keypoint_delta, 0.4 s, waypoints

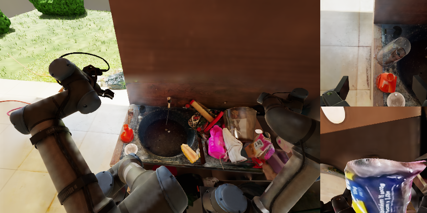R 939 810 621, 29 95 9, 21 -15 97, 76. L -299 511 524, 5 88 48, 100 -3 -7, 87. Camera 931, 1 74 67, 100 -2 0

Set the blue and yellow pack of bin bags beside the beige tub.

R501508500507494539491506462 L500500500504500500496500500
